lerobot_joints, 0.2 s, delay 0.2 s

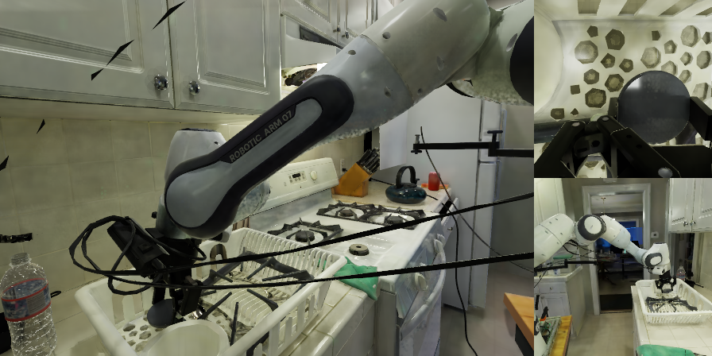R joints 29 52 -18 -76 21 140 110, 771 226 68, 24 9 -97, 94 -26 21, 67. Camera 397 534 385, 44 -88 -15, -89 -45 -3
{"j1.pos": 29.0, "j2.pos": 52.1, "j3.pos": -17.5, "j4.pos": -76.3, "j5.pos": 20.9, "j6.pos": 140.2, "j7.pos": 110.4, "grip.pos": 75}

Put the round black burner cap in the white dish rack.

{"j1.pos": 28.3, "j2.pos": 57.3, "j3.pos": -16.5, "j4.pos": -70.5, "j5.pos": 22.7, "j6.pos": 140.5, "j7.pos": 112.0, "grip.pos": 30}
